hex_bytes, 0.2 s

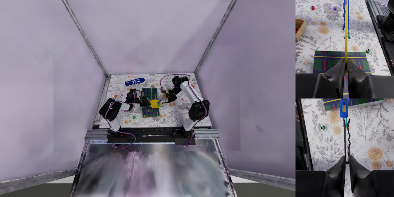R 178 784 426, -54 82 -18, 2 23 97, 8. L 5 818 422, 100 1 -5, -5 -23 -97, 3. Camera 958, -2 86 50, 100 2 0

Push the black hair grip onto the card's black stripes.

800800800800800800FFF80081780D7F07FD808FFF
